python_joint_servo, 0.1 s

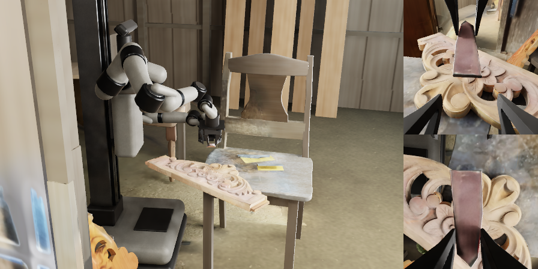R joints -50 51 -66 -133 0 59 -58, 347 -52 146, -2 23 -97, 100 9 0, 26. L joints 32 34 9 -132 15 4 -79, 330 60 106, 9 -98 -16, -100 -10 2, 57. Camera 479 -1818 827, -9 93 -34, 100 10 0
right.servo_j([-0.881, 0.896, -1.144, -2.321, -0.003, 1.025, -1.016])
right.gripper.move(0.026)
left.servo_j([0.564, 0.587, 0.156, -2.300, 0.264, 0.072, -1.371])
left.gripper.move(0.057)

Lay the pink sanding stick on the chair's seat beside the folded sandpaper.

right.servo_j([-0.897, 0.879, -1.161, -2.310, 0.023, 1.049, -0.990])
right.gripper.move(0.019)
left.servo_j([0.540, 0.616, 0.129, -2.302, 0.268, 0.075, -1.341])
